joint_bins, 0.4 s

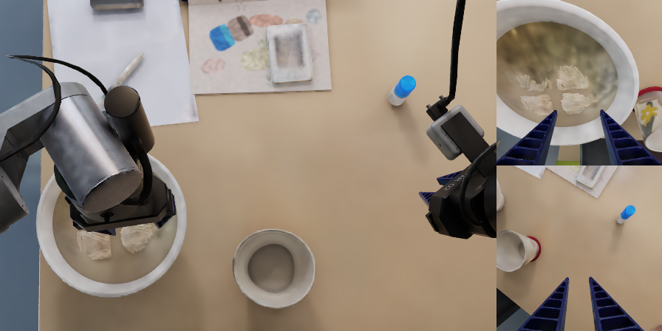R joints -21 -70 6 -120 -80 83 -86, 350 -269 212, 25 32 -91, 57 -81 -13, 29. L joints -67 42 -63 -88 80 89 25, 332 112 108, -17 -2 -99, 10 -100 0, 61. Camera 250 -37 1031, 17 -1 -99, -5 -100 0

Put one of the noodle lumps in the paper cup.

128 128 128 128 128 128 128 73 133 125 125 131 123 122 130 147
